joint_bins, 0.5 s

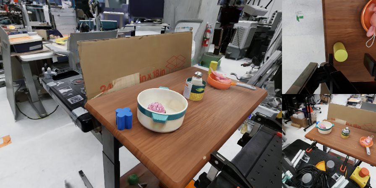R joints -24 33 0 -98 -1 130 -26, 612 -268 109, -2 0 -100, -7 100 0, 57. Camera 268 428 264, 68 -55 -48, -60 -79 6

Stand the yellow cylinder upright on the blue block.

127 132 128 128 128 132 128 162
